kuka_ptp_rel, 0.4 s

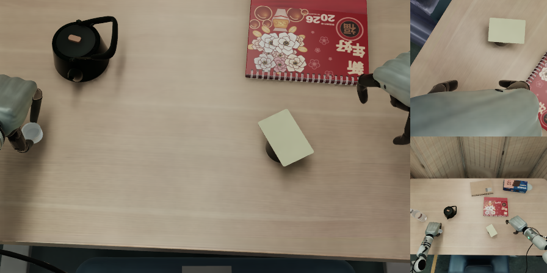R joints 51 -70 -15 -92 -68 52 -12, 374 -252 110, -16 27 -95, 85 52 0, 68, tips -15 80 134, -24 137 147, -29 68 88, -42 76 75, -56 79 64. L joints -47 -89 12 -91 32 71 35, 374 276 40, -1 -8 -100, 100 -8 0, 29, tips -14 92 120, 3 119 145, 13 72 90, 29 79 81, 45 83 69. Camera -1 4 847, 42 0 -91, 2 -100 1

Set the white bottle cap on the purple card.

R: GRIP(75.2)
L: PTP_REL {A1 -9.44, A2 1.66, A3 -1.99, A4 -10.35, A5 -1.57, A6 0.84, A7 7.62}
L: GRIP(13.9)
